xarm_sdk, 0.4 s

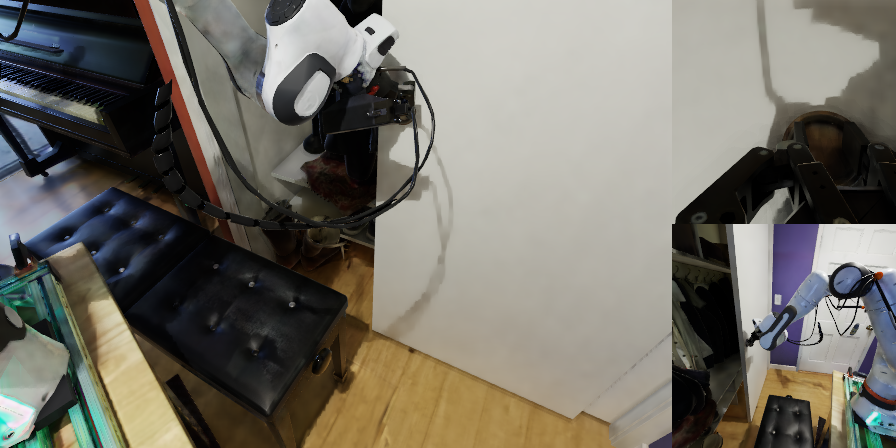R 764 -28 172, 70 -3 -71, -33 87 -36, 33. Camera 219 -487 548, 44 57 -70, 76 -65 -5
arm.set_servo_cartesian([763.9, -28.1, 171.7, -153.2, 37.0, -142.3])
arm.set_gripper_position(318)

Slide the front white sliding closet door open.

arm.set_servo_cartesian([791.8, -41.6, 183.5, -151.1, 37.4, -140.6])
arm.set_gripper_position(314)
